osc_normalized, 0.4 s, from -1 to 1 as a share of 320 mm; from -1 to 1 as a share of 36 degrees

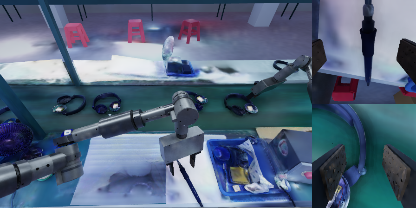R 772 -579 49, 33 15 -93, 40 -92 0, 40. L 339 -99 54, -22 -9 -97, 35 -94 1, 78. Base. Camera 81 0 623, 74 0 -68, 0 -100 0

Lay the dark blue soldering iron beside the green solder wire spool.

[0.000, 0.000, 0.000, 0.000, 0.000, 0.000, -0.03, -0.021, -0.028, -0.013, 0.026, 0.029, 0.026, -1.00, 0.000, 0.000, 0.000]
